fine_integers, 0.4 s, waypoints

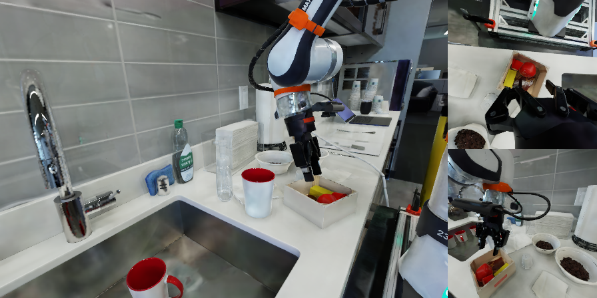R 270 -81 101, -37 9 -92, -6 99 12, 64. Camera 92 452 354, 65 -70 -31, -74 -67 -4
26991,-8059,10141,1161,-27594,-1481,6446

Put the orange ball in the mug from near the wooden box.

24901,-8564,9202,3445,-27516,-958,6453
